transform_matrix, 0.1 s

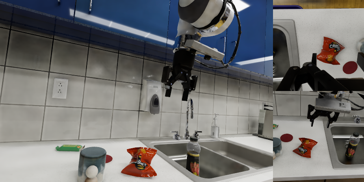R 424 106 307, 5 10 -99, -1 99 10, 73. Camera 31 434 291, 92 -40 6, -40 -91 9
matrix: -0.999 -0.006 0.048 0.424 -0.001 0.995 0.104 0.106 -0.049 0.104 -0.993 0.307; gripper: 0.073

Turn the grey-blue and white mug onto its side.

matrix: -0.992 0.020 0.124 0.424 0.029 0.997 0.076 0.146 -0.122 0.079 -0.989 0.276; gripper: 0.061
